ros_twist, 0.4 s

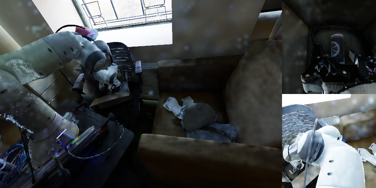R 465 290 -5, -34 30 -89, 68 74 0, 62. Camera 24 -560 797, 51 50 -70, 52 -83 -21

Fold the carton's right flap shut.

twist: {linear: {x: 0.010, y: -0.012, z: 0.120}, angular: {x: -0.02, y: -0.01, z: 0.00}}
gripper: {position: 0.062}
